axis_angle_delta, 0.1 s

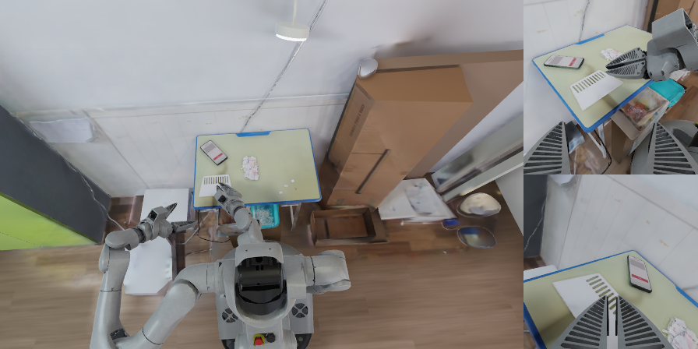R 477 181 86, 77 42 -48, 62 -67 41, 11. L 319 324 150, 55 -50 -67, -67 -74 0, 119. Camera -139 -15 1327, 47 -1 -88, -6 -100 -2

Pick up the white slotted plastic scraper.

right position: 2.5 1.3 -0.9; rotation: 0.63 0.77 0.10 9.6; gripper: 0.7
left position: 0.0 0.0 0.0
